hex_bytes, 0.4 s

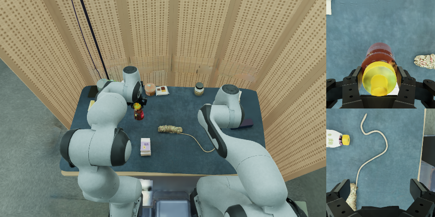R 280 916 478, 0 100 -1, 1 -1 -100, 85. L -160 986 659, 0 100 0, 100 0 2, 47. Camera 1229, 0 84 55, 100 0 0

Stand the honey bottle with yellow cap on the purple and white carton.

8008008008008008000043FB8EA81A800800800EA5
